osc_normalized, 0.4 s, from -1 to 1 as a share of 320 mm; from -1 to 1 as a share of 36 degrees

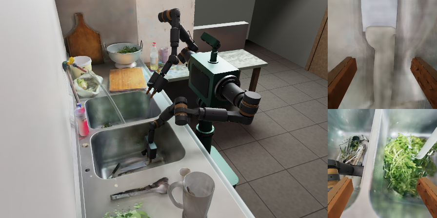R 404 -83 446, 63 13 -77, 11 -99 -8, 55. L 473 93 45, 10 1 -99, 0 -100 -1, 47. Camera 787 1241 1271, -28 -77 -57, -94 34 0

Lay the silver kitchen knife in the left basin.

[0.000, 0.000, 0.000, 0.000, 0.000, 0.000, -0.57, 0.002, -0.001, 0.041, 0.000, 0.000, 0.000, -0.33]
